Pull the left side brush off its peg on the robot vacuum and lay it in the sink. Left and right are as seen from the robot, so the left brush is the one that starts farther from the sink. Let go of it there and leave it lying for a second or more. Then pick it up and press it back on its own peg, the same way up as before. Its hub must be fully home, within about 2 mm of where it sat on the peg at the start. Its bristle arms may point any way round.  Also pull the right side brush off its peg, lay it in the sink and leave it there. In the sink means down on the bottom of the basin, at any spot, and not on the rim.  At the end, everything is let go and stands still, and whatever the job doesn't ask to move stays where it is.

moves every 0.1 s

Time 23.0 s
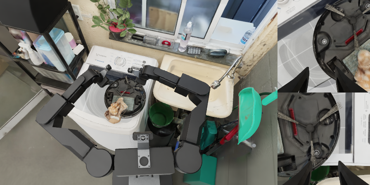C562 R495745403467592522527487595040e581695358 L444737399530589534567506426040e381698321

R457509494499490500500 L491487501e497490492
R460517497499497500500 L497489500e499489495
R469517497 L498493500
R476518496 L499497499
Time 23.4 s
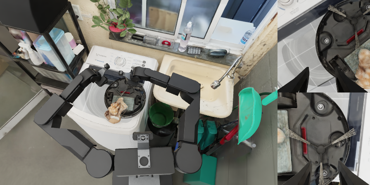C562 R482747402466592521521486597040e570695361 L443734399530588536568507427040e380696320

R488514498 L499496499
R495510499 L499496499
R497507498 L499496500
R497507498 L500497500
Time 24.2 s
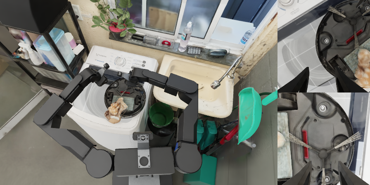C562 R480750402466592520521487597040e568697362 L443734399530588536568506427040e380696320

R498501499
hold
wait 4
R502510500500499500500
R503519500
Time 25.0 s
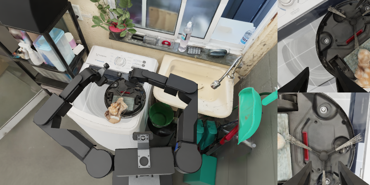C562 R479752402466592520521487597040e567698362 L443733399530588536568506427040e380695320

R505525500
R505523501
R504516502
R503513503
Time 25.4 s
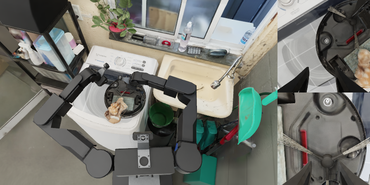C562 R479759401466592519520488597040e567702363 L443733399530588536568506427040e380695320

R503509504
R504507504
R504505503
R504504503
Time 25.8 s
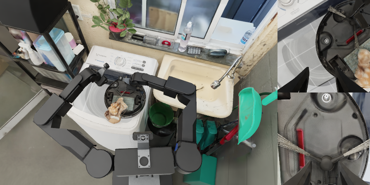C562 R480763402466592519520488597040e567704363 L443733399530588536568506427040e380695320

R503503502
R503501503
R503500503
R503500503
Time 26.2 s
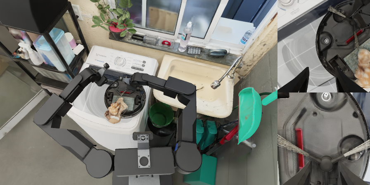C562 R480763402466592519520488597040e567704363 L443733399530588536568506427040e380695320

R503500502
R502500501
hold
R502500501
R503499502
R502500502
R502499502
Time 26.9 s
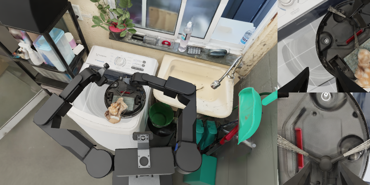C562 R480763402466592519520487597040e567704363 L443733399530588536568506427040e380695320

R502500501500500500460
R502500501500500500460
R502499502500500500475
R502499502500500500477
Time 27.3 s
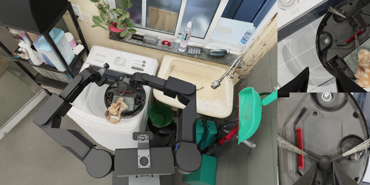C562 R480763402466592519519488597024e567704363 L443733399530588536568506427040e380695320

R502499502500501500477
R502499502500501500477
R501493500
R501487500
R500476498
R498464497
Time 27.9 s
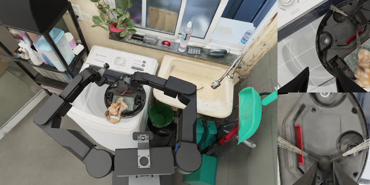C562 R482761402468593517521489597024e567703363 L443733399530588536568506427040e380695320

R495468498
R493479498502498502490
R494492494
R495494494
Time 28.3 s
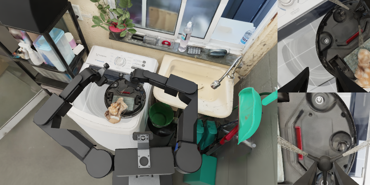C562 R482756404468593519522487597024e568700362 L443733399530588536568506427040e380695320

R495494494
R494494494
R495495496
R496496497
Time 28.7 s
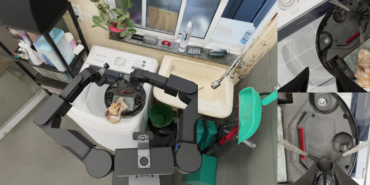C562 R481755402467592519521488597024e568700362 L443733399530588536568506427040e380695320

R497497498
R498497499
R499498500
R499498500
hold
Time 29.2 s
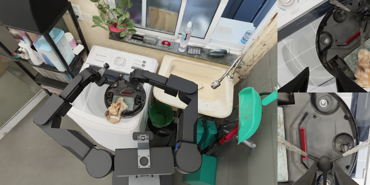C562 R481755402467592519520488597024e568699362 L443733399530588536568506427040e380695320

hold
hold
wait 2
R515488502500502500490
R531475505500504501490
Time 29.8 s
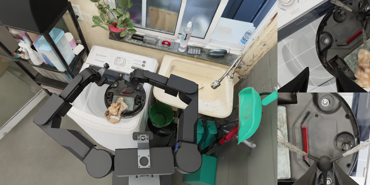C562 R483752401467593518520489597024e570699362 L443733399530588536568506427040e380695320

R538476511501512502490
R537487514500520502490
R529502505498518501490
R527505503498517501490
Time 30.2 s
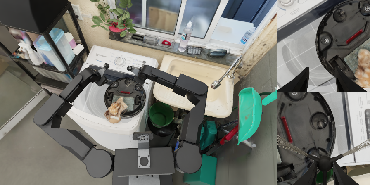C562 R496746407470592526545489589024e580696358 L443733399530588536568506427040e380695320

R528506504498518501490
R533506508498519502490
R532506507498519502490
R531508506498519502490
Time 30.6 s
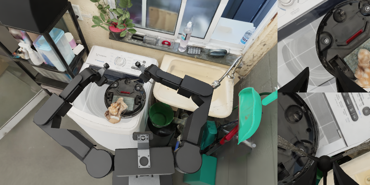C562 R508745411476591533569492572024e587696356 L443733399530588536568506427040e380695320

R530510505498518501490
R531511506497518501490e512501494
R531512506497519502490e511501495
R534512508498519500490
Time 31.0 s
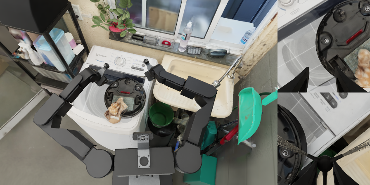C562 R517747414481591536584496554024e591696355 L443733399530588536568506427040e380695320

R534511508498519500490
R533513508498520500490
R533515508497520501490
R534517508497520501490
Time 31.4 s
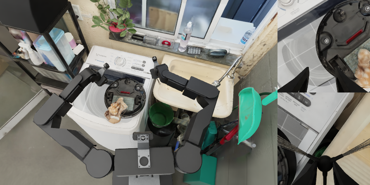C562 R529747418490591539596499527024e593697353 L443733399530588536568506427040e380695320

R535520509497520501490
R536520510497521501490
R546525514498516500490
R554529518498510500490
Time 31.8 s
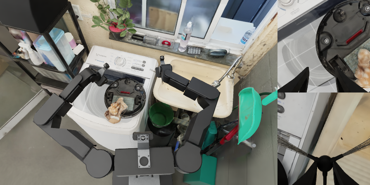C562 R540753422497592539600500508024e596700353 L443733399530588536568506427040e380695320

R565535519498511500490
R567537519498512500490
R561539517498511500490
R558541517498510499490
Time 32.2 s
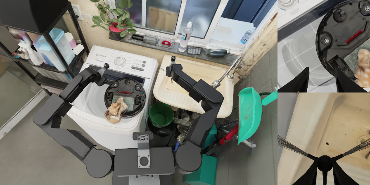C562 R560764431500592539600501498024e602706350 L443733399530588536568506427040e380695320

R558544516498510499490
R560545515498511499490
R557550512498511499490
R553554509498511499490
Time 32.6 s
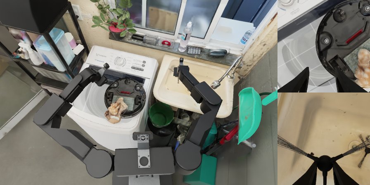C562 R576776438503592540600501491024e603713350 L443733399530588536568506427040e380695320

R539562504497508500490
R527567501497505500490
R511570497497502499490
R505570494498502499490
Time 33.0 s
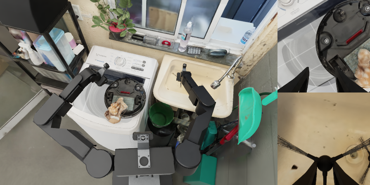C562 R586800441504592539599501486024e597726352 L443733399530588536568506427040e380695320

R504570490498503499490
R505570486497503499490
R506552488497503499490
R508534492498503499490
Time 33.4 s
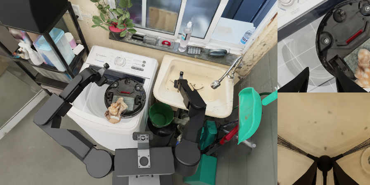C562 R585820438504592538599501486024e590737353 L443733399530588536568506427040e380695320

R509517497
R508511497
R505509496
R502509496
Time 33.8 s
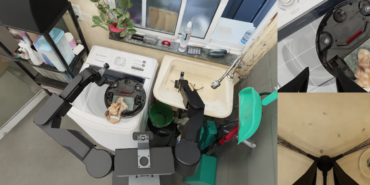C562 R587822438505592539599501484024e588738354 L443733399530588536568506427040e380695320

R501509495498501500518
R501509495498501500518
R502509496499501499516
R502508495
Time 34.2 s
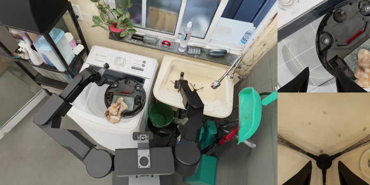C562 R587824438505592538599501484040e587739354 L443733399530588536568506427040e380695320

R501506496
R500502499
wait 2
R500499500
R500495500
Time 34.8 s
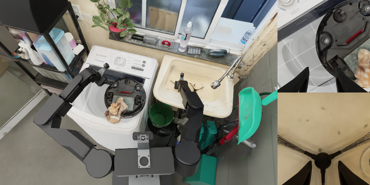C562 R587825437506593537599500483040e587739353 L443733399530588536568506427040e380695320

R499492500
R499485501
R501480501
R505469504
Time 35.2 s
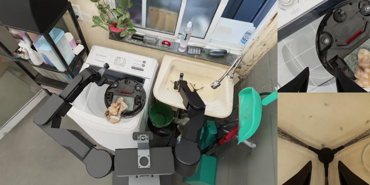C562 R585824436506593536599500483040e589738353 L443733399530588536568506427040e380695320

R504461506
R501471505
R499484504
R500495501
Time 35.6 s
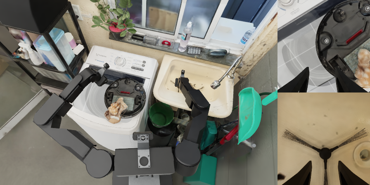C562 R586814437505593537599501483040e594733352 L443733399530588536568506427040e380695320

R502496500
R502497500
R502497500
R503497500
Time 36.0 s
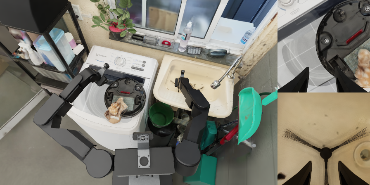C562 R585814437505593537599501483040e594733352 L443733399530588536568506427040e380695320

R503497500
R503498500
R501498501
R500498501
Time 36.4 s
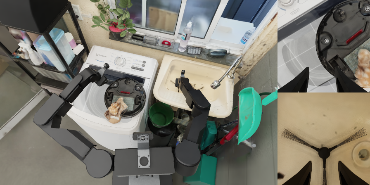C562 R586814437506593538599501483040e595733352 L443733399530588536568506427040e380695320

hold
hold
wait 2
R501504502500499500500
R501509503500498500500
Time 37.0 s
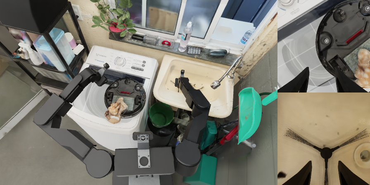C562 R586814438504592538599501486040e594733352 L443733399530588536568506427040e380695320

R503517502
R503524500
R497526497
R497528493
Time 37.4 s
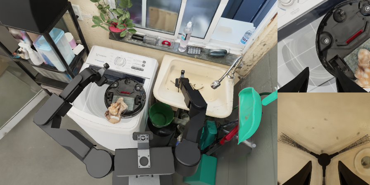C562 R586818439504592539599501486040e590735353 L443733399530588536568506427040e380695320

R500521494
R501517495
R499514496
R496515496
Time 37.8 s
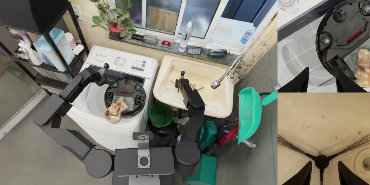C562 R588821439505592539599501486040e588737354 L443733399530588536568506427040e380695320

R496513496
R496512495
R498510495
R497510495
R497510495
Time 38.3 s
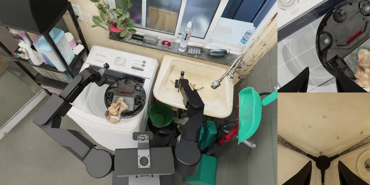C562 R587822439505592539599501486040e587738354 L443733399530588536568506427040e380695320

R497510495
R497508496
R498504499
hold
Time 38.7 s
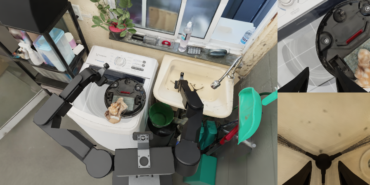C562 R587824438505593538599500485040e587739354 L443733399530588536568506427040e380695320

hold
hold
hold
R500500500500500500460
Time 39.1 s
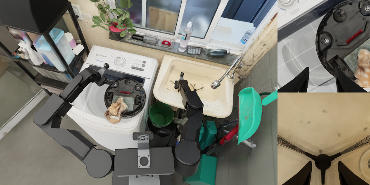C562 R587824438505592538599500485033e586739354 L443733399530588536568506427040e380695320

R500500500500500500460
R500500500500500500474
R500500500500500500477
R500500500500500500477
R500500500500500500477
R500494501
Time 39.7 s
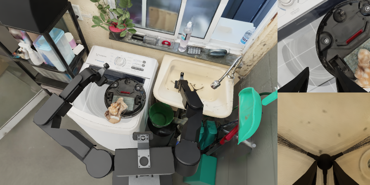C562 R587824438506592538599500485024e587739354 L443733399530588536568506427040e380695320

R501488502
R501475506
R500464509
R503468511
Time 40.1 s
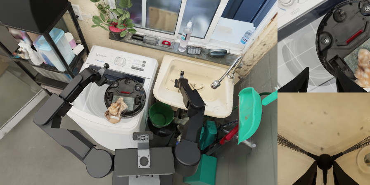C562 R587818439505593536599500484024e589736354 L443733399530588536568506427040e380695320

R503480508
R501494502
R500496500
R501496500
